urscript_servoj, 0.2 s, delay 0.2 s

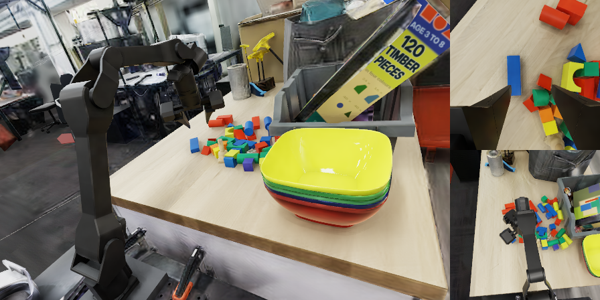R joints 2 113 106 -63 -13 -31, 453 57 92, 32 24 -92, 59 -81 0, 54. Camera -112 -412 353, 73 51 -46, 46 -86 -21
servoj([0.0394, 1.9770, 1.8489, -1.0938, -0.2273, -0.5450])
rq_move(96)

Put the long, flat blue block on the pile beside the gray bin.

servoj([0.0623, 1.9625, 1.8244, -1.0944, -0.2207, -0.5341])
rq_move(95)
